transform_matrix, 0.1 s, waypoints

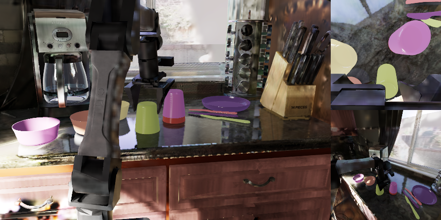R 370 -113 68, 16 -8 -98, -46 -89 0, 74. Camera -456 -73 298, 96 -11 -27, -12 -99 0
matrix: 0.873 -0.463 0.156 0.370 -0.455 -0.887 -0.084 -0.113 0.177 0.002 -0.984 0.068; gripper: 0.074

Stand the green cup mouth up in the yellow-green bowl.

matrix: 0.878 -0.459 0.138 0.368 -0.452 -0.889 -0.076 -0.113 0.158 0.005 -0.987 0.040
